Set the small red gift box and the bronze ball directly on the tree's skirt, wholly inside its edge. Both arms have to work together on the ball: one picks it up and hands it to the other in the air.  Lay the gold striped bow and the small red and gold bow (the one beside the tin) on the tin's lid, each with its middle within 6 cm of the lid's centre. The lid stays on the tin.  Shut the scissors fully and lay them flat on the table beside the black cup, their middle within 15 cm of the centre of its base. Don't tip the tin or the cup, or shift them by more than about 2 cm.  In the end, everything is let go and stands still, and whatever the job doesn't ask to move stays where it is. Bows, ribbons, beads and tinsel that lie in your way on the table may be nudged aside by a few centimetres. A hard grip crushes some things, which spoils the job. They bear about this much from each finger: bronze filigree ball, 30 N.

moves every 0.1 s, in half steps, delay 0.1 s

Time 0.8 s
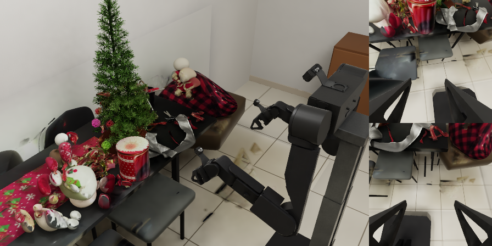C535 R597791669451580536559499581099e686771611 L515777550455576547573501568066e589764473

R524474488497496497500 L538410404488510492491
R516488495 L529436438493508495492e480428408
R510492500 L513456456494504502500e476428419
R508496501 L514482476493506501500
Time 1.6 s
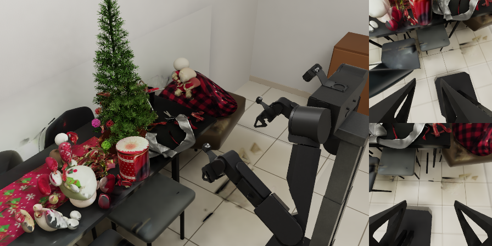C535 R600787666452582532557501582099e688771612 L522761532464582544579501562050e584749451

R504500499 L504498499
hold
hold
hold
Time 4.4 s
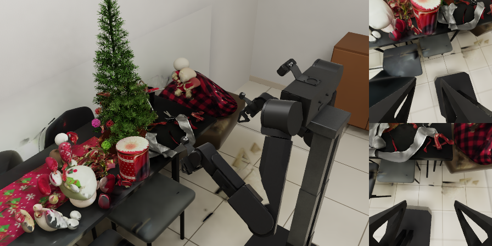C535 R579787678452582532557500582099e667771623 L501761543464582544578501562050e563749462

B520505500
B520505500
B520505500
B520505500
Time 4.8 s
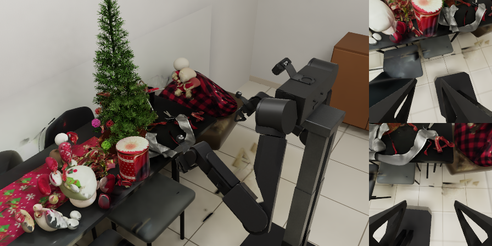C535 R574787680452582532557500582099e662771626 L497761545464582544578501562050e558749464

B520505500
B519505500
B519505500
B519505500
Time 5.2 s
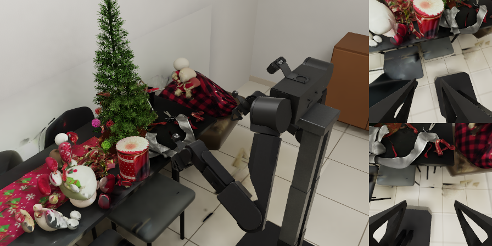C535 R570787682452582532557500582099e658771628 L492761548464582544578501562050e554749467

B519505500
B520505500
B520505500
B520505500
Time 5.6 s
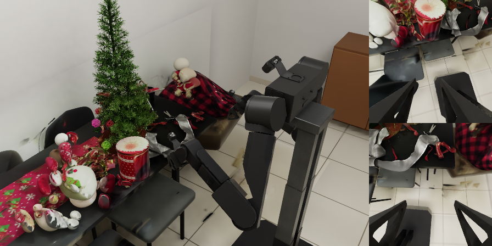C535 R566787685452582532557500582099e654771630 L488761550464582544578501562050e550749469

B520505500
B520505500
B520505500
B520505500
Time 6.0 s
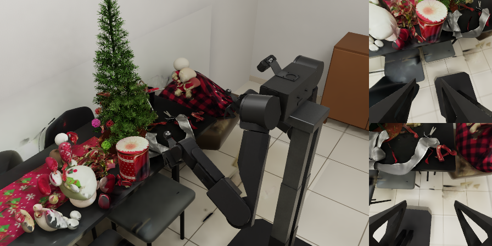C535 R561787687452582532557500582099e649771632 L483761552464582544578501562050e545749471

B519505500
B519505500
B519504500
B519504500
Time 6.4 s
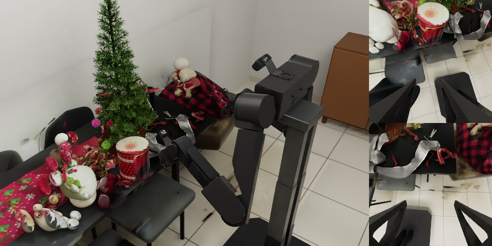C535 R557787689452582532557500582099e645771635 L479761554464582544578501562050e541749473

B520504500
B520505500
B520505500
B520505500
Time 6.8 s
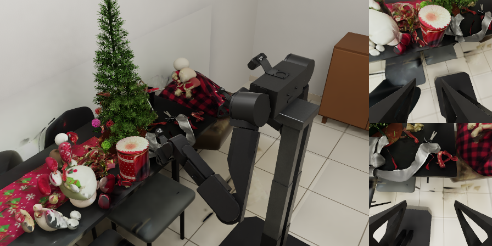C535 R553787691452582532557500582099e641771637 L475761557464582544578501562050e537749476

B520505500
B520505500
B519505500
B519505500
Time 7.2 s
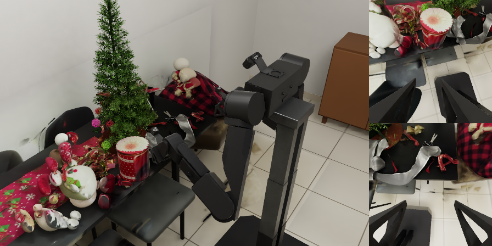C535 R548787694452582532557500582099e636771639 L470761559464582544578501562050e532749478

B519505500
B519505500
B520505500
B520505500
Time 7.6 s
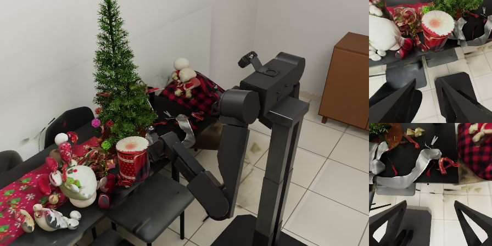C535 R544787696452582532557500582099e632771641 L466761561464582544578501562050e528749480

B520505500
B520505500
B520505500
B519505500
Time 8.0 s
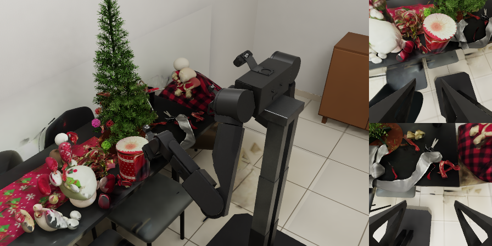C535 R539787698452582532557500582099e627771644 L462761563464582544578501562050e523749482

B519505500
B519505500
B520505500
B520505500
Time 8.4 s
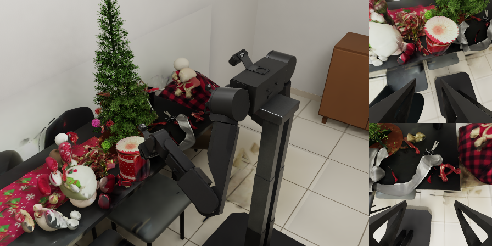C535 R535787700452582532557500582099e623771646 L457761566464582544578501562050e519749485

B520505500
B520505500
B520505500
B519504501
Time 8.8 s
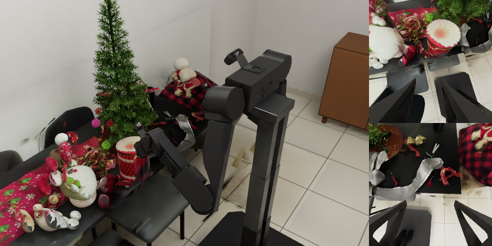C535 R531787703452582532557500582099e619771648 L453761568464582544578501562050e515749487

B519504500
B519505500
B520505500
B520505500
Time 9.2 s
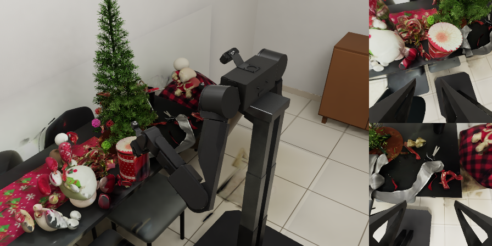C535 R526787705452582532557500582099e614771650 L449761570464582544578501562050e510749489

B520505500
B520505500
B520505500
B519505500
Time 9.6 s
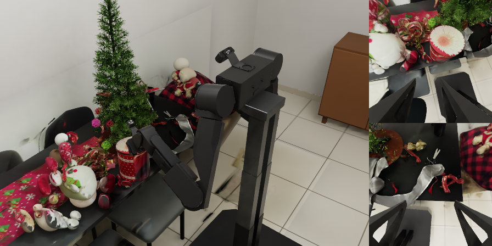C535 R522787707452582532557500582099e610771653 L444761572464582544578501562050e506749491

B519505500
B519505500
B520505500
B520505500
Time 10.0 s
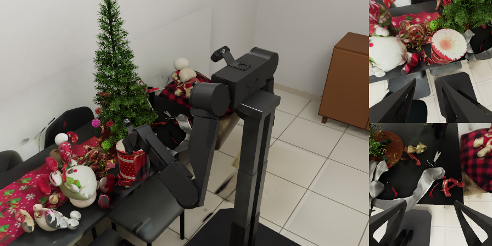C535 R518787709452582532557500582099e606771655 L440761575464582544578501562050e502749494

B520505500
B520505500
B520505500
B519504500
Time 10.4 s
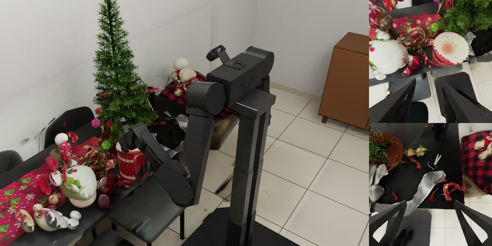C535 R513787712452582532557500582099e601771657 L435761577464582544578501562050e497749496

B519504500
B519505500
B519505500
B520505500
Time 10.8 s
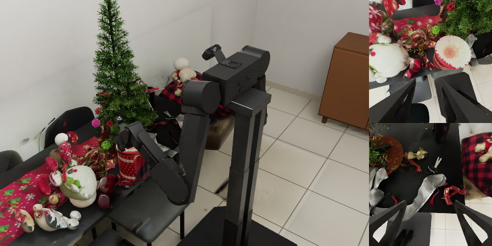C535 R509787714452582532557500582099e597771659 L431761579464582544578501562050e493749498

B520505500
B520505500
B520505500
B520505500
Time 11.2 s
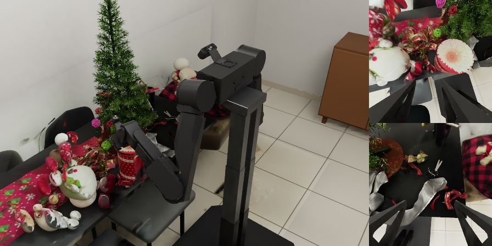C535 R505787716452582532557500582099e593771662 L427761581464582544578501562050e489749500

B520505500
B520505500
B519505500
B519505500
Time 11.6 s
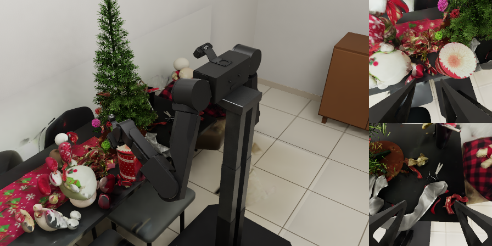C535 R500787718452582532557500582099e588771664 L422761584464582544578501562050e484749503

B519505500
B519505500
B520505500
B520505500
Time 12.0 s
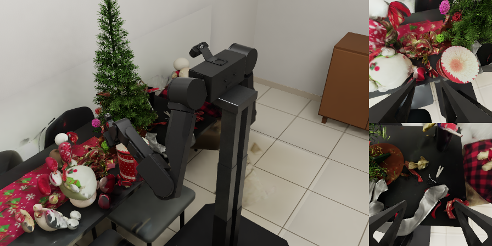C535 R496787720452582532557500582099e584771666 L418761586464582544578501562050e480749505

B520504500
B515503500
B510503500
B505502500
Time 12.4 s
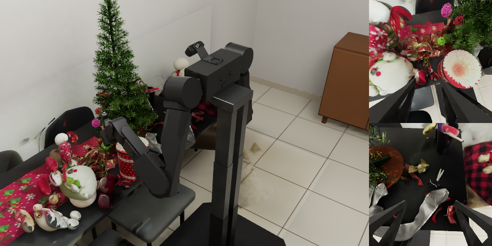C535 R492787723452582532557500582099e580771668 L414761588464582544578501562050e476749507

hold
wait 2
B506501500
B511501500
B516501500
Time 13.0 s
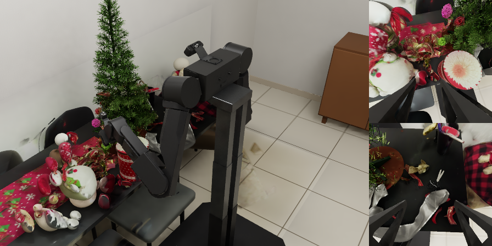C535 R491787723452582532557500582099e579771669 L413761588464582544578501562050e475749508

B519501500
B516501500
B511501500
B506501500
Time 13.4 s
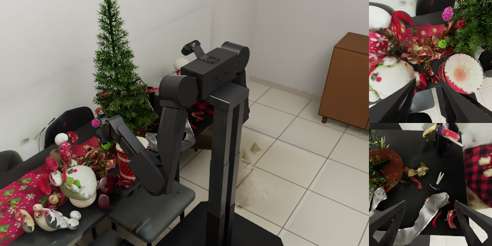C535 R488787726452582532557500582099e576771671 L410761591464582544578501562050e472749510

hold
hold
hold
R499516508495506494500 L500510513497492497500
R495530517490512490500 L502518524495486494500
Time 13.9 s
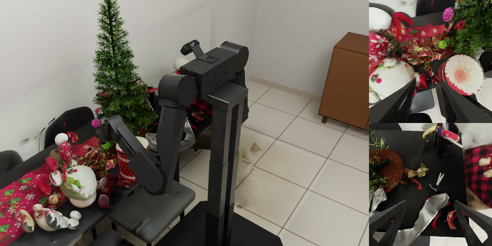C535 R488787726453582532557500582099e574771672 L409761591463583543577501564050e470749512

R485570538478526479500 L508536568492474483486e445534565
R479604553465540469500 L510552589487460477486e404526585
R467624548456542468493 L518556614486468476484
R472628545457542466493 L515566604481464474491
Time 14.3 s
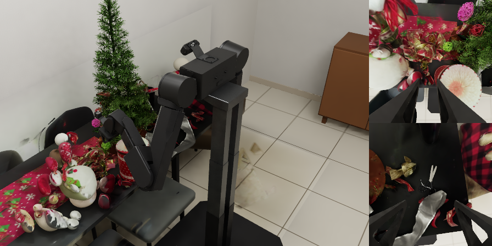C535 R487800735474593527574501568098e563771677 L410768603465589529557496582033e457752523

R485602533466532471500 L501556558473474483492e304386579
R489572514475518482500e445480540 L495544538478480489500e364414579
R495542497487508490500e477490519 L497530515485494497500
R498522494493500495500 L498518494490500500500
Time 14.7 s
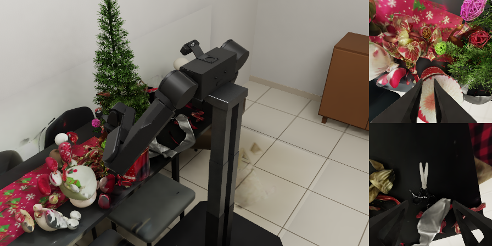C535 R484815743493599512586500551092e547768685 L411775616472595516541497591023e427738538

R491508492 L501514489494500499500
R492504493 L497508490
R492504493 L497508490
R491504495 L497508490
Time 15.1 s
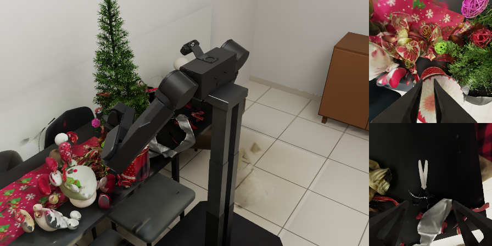C535 R484816742494599511586500551092e547767685 L412776617472595515541498591023e426737540

R492504496 L498508491
R495502497 L501506494
L500504497
hold
